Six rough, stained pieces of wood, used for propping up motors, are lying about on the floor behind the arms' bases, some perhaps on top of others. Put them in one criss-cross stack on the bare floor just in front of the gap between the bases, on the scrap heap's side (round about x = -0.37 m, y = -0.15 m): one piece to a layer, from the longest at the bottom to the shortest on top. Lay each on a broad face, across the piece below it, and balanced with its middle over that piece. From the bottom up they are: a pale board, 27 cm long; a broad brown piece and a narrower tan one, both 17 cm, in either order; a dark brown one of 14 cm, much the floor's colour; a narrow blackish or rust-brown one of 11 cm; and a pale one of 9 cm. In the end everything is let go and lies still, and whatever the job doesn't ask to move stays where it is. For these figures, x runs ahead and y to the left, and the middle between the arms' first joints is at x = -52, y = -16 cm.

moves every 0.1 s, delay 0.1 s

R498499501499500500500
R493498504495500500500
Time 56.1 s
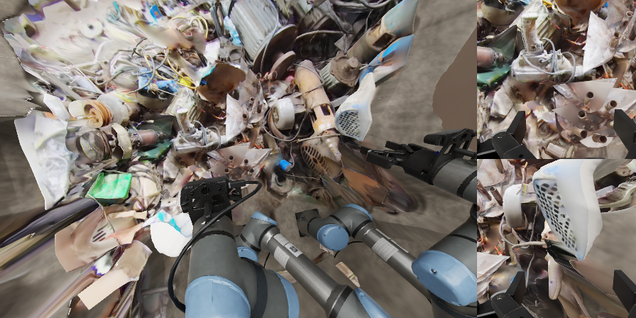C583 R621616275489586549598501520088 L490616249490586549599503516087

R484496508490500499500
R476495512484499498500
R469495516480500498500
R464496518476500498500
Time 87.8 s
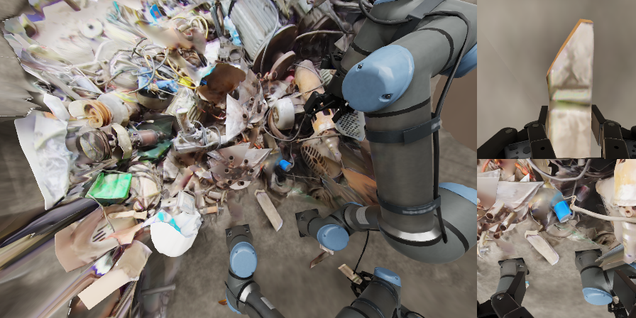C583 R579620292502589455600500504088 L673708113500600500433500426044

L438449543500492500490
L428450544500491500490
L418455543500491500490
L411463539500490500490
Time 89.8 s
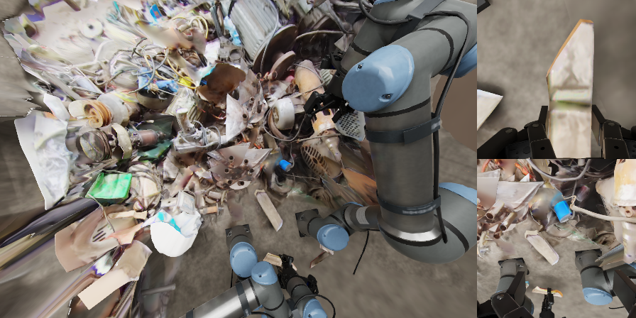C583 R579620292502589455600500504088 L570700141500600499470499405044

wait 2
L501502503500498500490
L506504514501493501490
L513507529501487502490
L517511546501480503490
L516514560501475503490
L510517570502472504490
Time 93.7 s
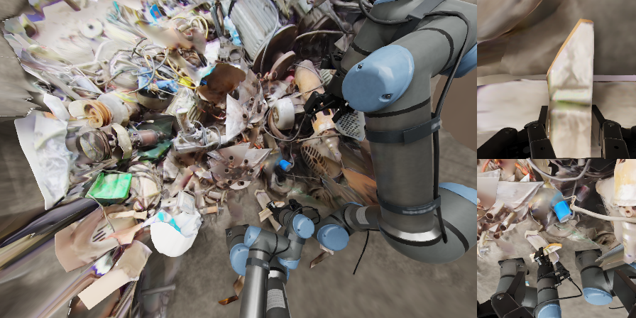C583 R579620292502589455600500504088 L564719199488599497552503414044

L500500500500500500536
L500499500500500500536
L500498500500500500536
L500497500500500500528
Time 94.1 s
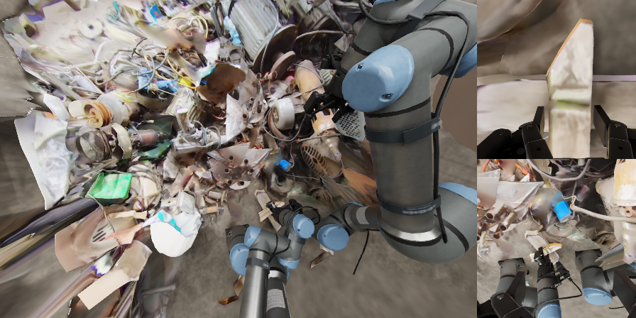C583 R579620292502589455600500504088 L564719199488599496552503414058

L501493501500500500516
L501489501500500500505
L501485501
L500485501
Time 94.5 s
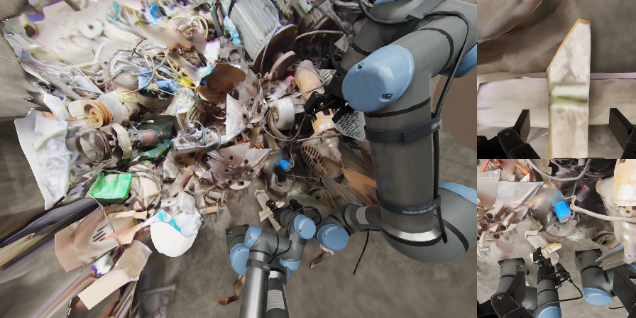C583 R579620292502589455600500504088 L564717199488599496552503414080

L500485501
L500485501
L500490501
L500495501
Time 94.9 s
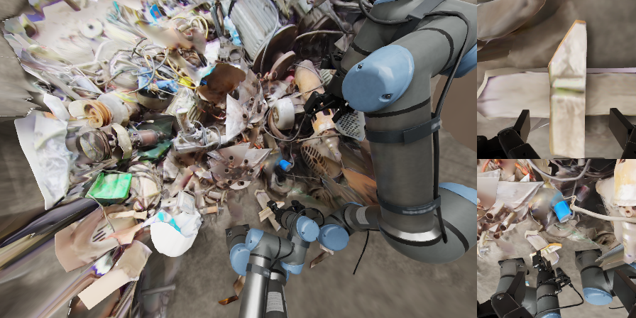C583 R579620292502589455600500504088 L564711199488599496552503414080

hold
hold
L508498488501506498500
L525496460501518493500
L537496431501529488500
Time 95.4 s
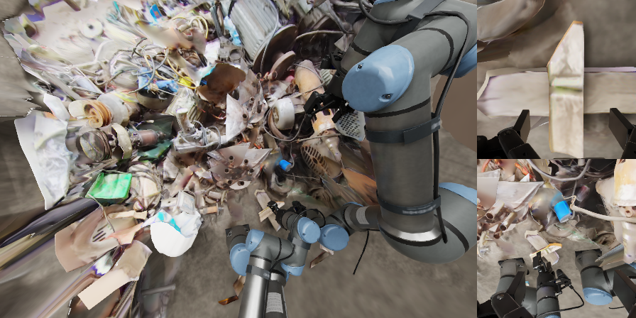C583 R579620292502589455600500504088 L566711196489599497548503412080

L531498433500527489500
L515500462500515494500
L503500489500504498500
hold
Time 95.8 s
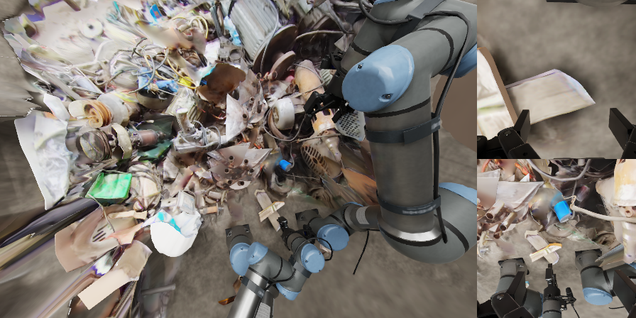C583 R579620292502589455600500504088 L575710178500600499523499403080

hold
hold
L501501497500501500500
L502502493500504500500
L504502487500509500500
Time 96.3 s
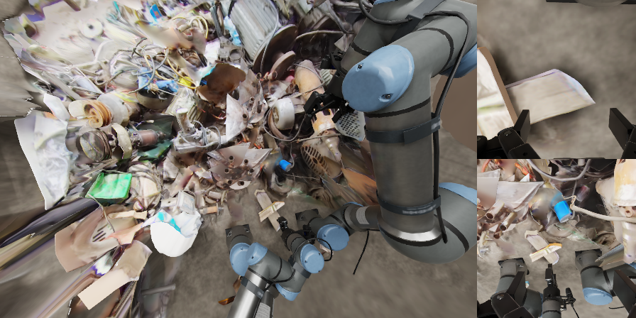C583 R579620292502589455600500504088 L575710177500600500523500403080

L505503481500514500500
L506504473500519500500
L506505467500522500500
L505505461500526501500
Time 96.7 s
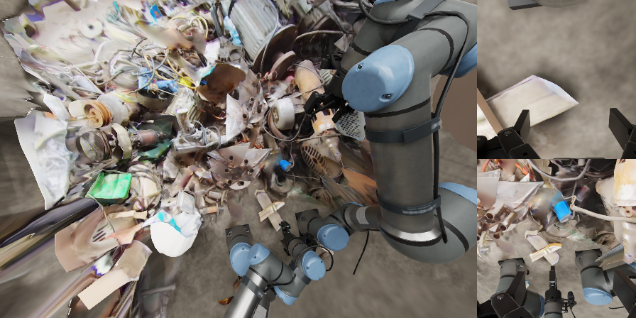C583 R579620292502589455600500504088 L577711168500600500501500400080

L503506456500529501500
L499506451500533501500
L495507448500535500500
L490507446500537500500
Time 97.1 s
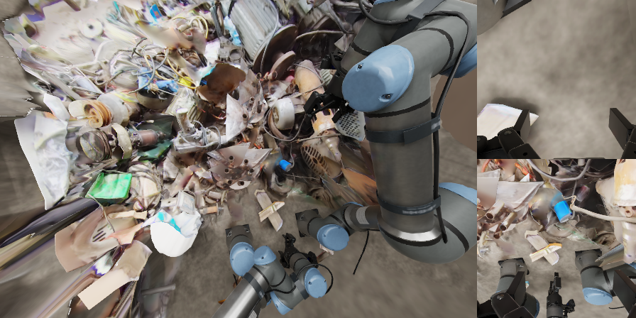C583 R579620292502589455600500504088 L577713151499600500463499407080

L484508445500538500500
L478508445500539500500
L473508447500540500500
L468508449500541500500
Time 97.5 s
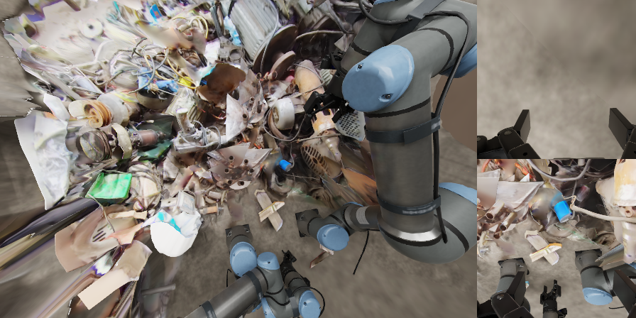C583 R579620292502589455600500504088 L570716132499600500424499435080

L463508453500541500500
L458508457501540500500
L455507462501539500500
L454507468501538500500
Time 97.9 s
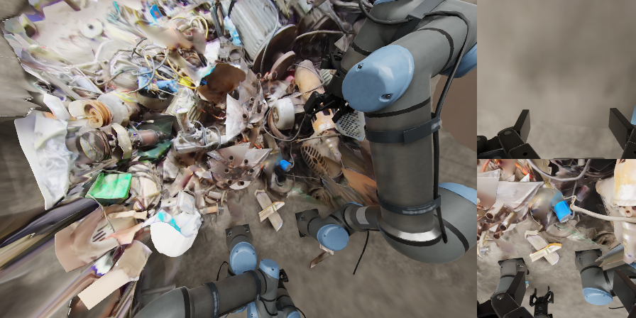C583 R579620292502589455600500504088 L556719116499600501402499481080

L454507474500537500500
L454507479500535500500
L456506484500532500500
L459505488500529500500
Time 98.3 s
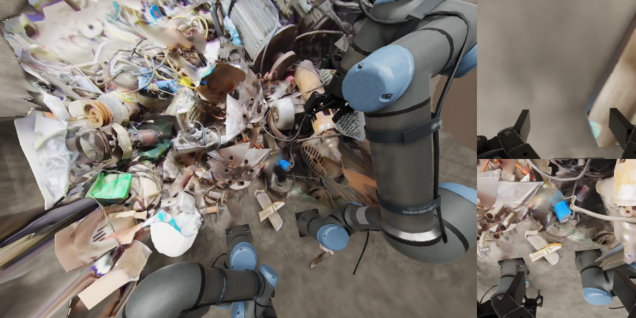C583 R579620292502589455600500504088 L540721107500600501403499525080

L464504493500525500500
L469504495500521500500
L475503497501517500500
L481502498500513500500
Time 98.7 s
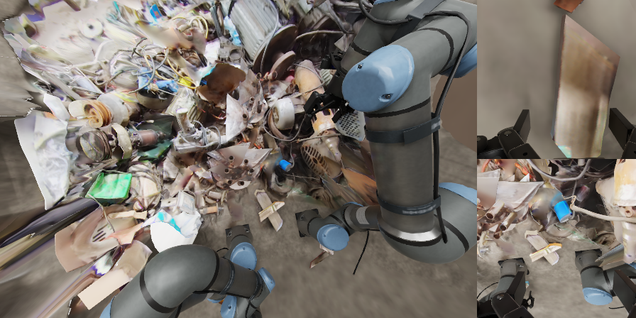C583 R579620292502589455600500504088 L528723105500600502414499551080

L489501500500508500500
L496500500500503500500
hold
hold
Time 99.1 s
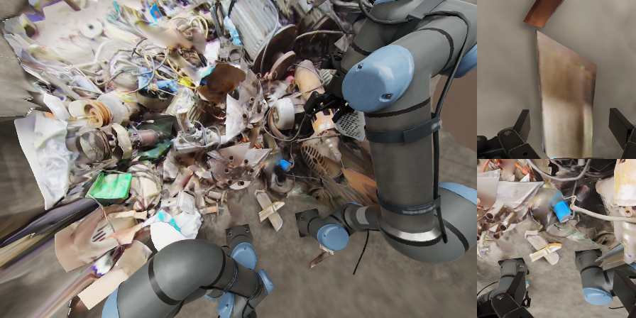C583 R579620292502589455600500504088 L525723105500600502418499557080

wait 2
L501501499
L502502498499501500500
L502503498
L501503499
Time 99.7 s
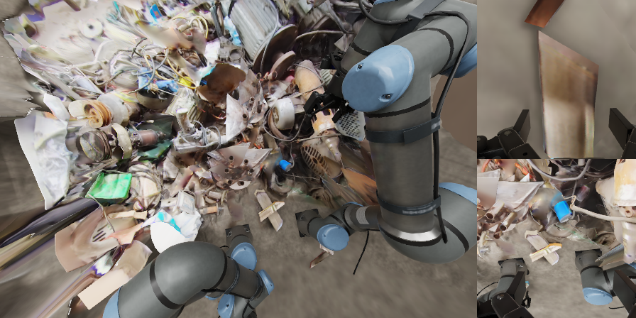C583 R579620292502589455600500504088 L526724104500600501418499557080

L500503499
L500503499
L500504499
L500504500
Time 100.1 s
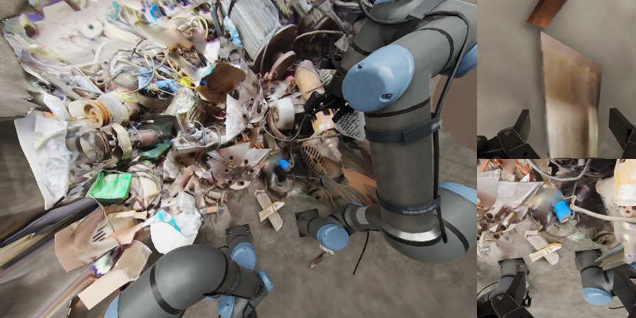C583 R579620292502589455600500504088 L526725104500600501418499557080

L499504501
L499503501
L499503500
L499503500
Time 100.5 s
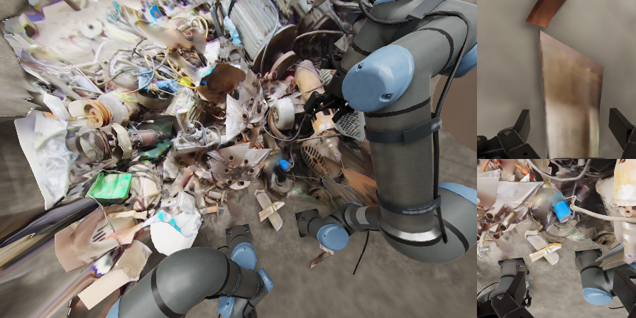C583 R579620292502589455600500504088 L526725104500600501418499557080

L499504500
L499504501
L499503500
hold
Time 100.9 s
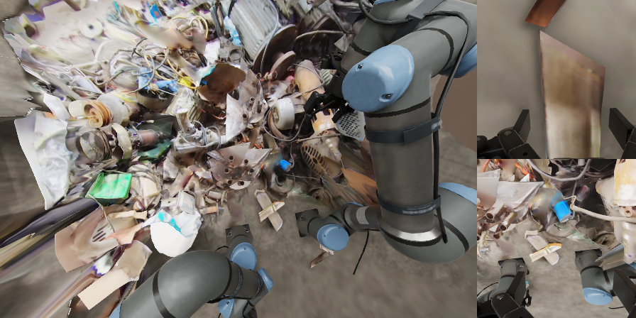C583 R579620292502589455600500504088 L526727104500600501418499557080

hold
hold
hold
L500500500499500500460
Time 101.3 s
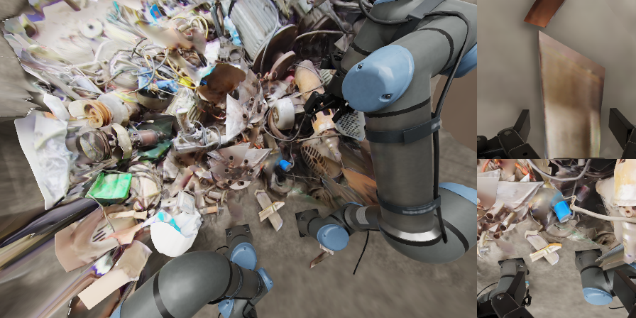C583 R579620292502589455600500504088 L526727104500600501418499557080

L500500500499500500460
L500500501499500500460
L500500501500500500460
L500498501500500500460
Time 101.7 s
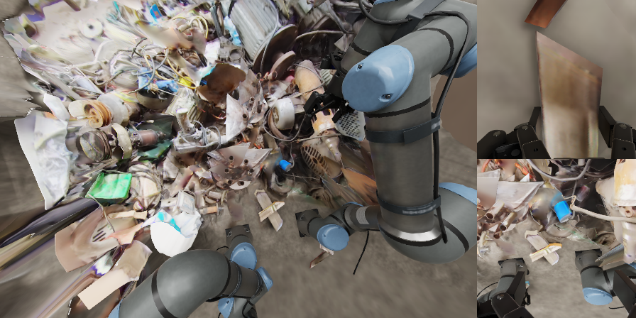C583 R579620292502589455600500504088 L526727104500600500418500557059

L500496500500500500460
L500490500500500500460
L501485499
L501483499
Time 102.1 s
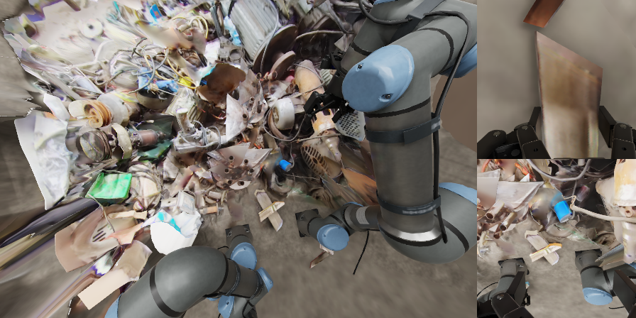C583 R579620292502589455600500504088 L525725104500600501418499557059

L501489499
L501495499
hold
hold
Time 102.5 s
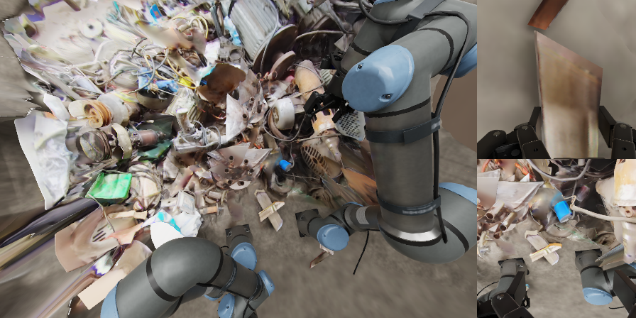C583 R579620292502589455600500504088 L525721104500600501418499557059

L505497500500495500490
L514490503500483500490
L525482507500467499490
L531476511499455499490
L531475514499452499490
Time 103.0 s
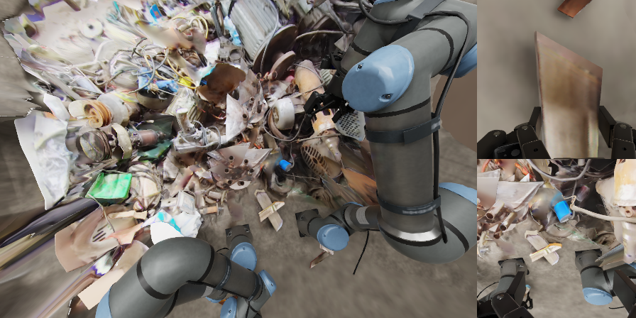C583 R579620292502589455600500504088 L532716106500600501404500527059

L526477515499457500490
L517484511500470500490
L508492505500485500490
L502498501500496500490
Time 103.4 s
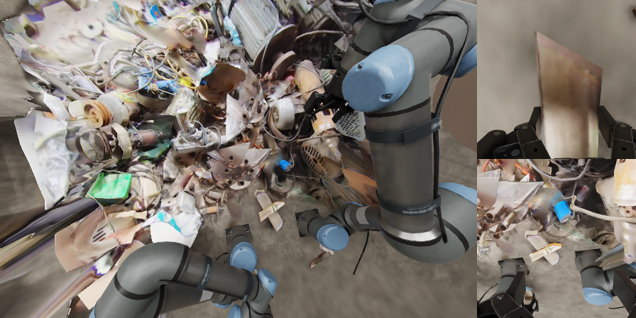C583 R579620292502589455600500504088 L539710110499600500401499486059

hold
hold
hold
L502499500500499499490
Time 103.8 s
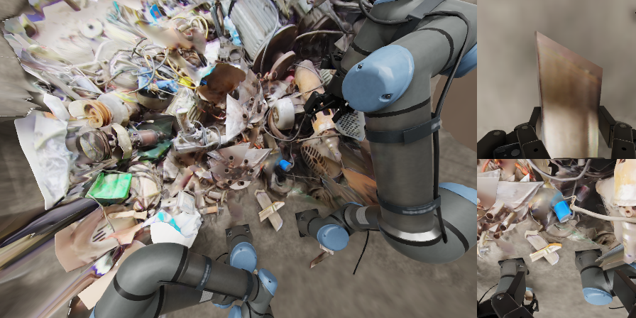C583 R579620292502589455600500504088 L539710110499600500401500486059

L506499502500495499490
L511499504500489499490
L517500507501482500490
L521500510501476500490
L527499513502471500490
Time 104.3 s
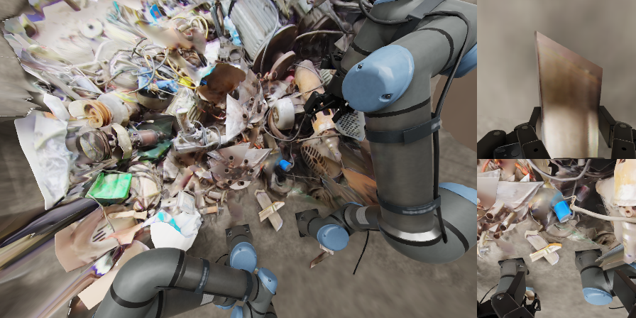C583 R579620292502589455600500504088 L543710112500600501404500471059

L530499517502466500490
L533499521503462500490
L535500526503457499490
L536499531503454499490
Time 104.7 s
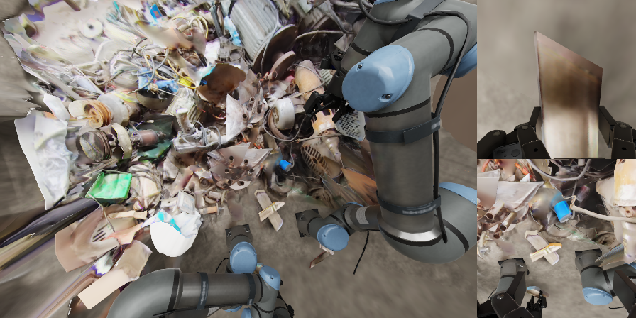C583 R579620292502589455600500504088 L554710118499600504425502433059

L535500536503451499490
L534499541503449499490
L531500545504447499490
L528500550504446499490
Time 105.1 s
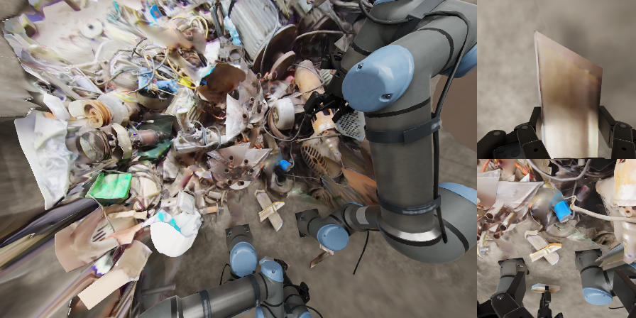C583 R579620292502589455600500504088 L568709133497600507486507401059

L524501553504445500490
L519500556504444500490
L514500558504444500490
L508500560505445499490
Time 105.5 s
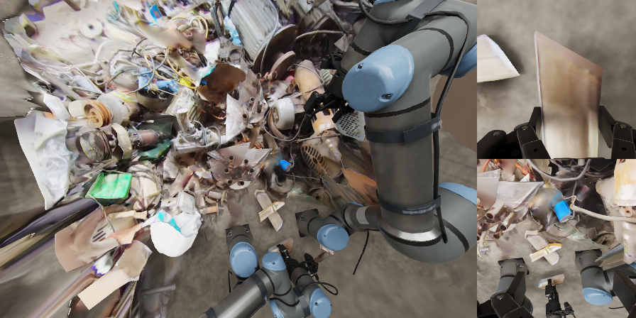C583 R579620292502589455600500504088 L575710150493599508545511411059

L503501559505446500490
L498501557505448500490
L493502555505449501490
L489502552505453501490
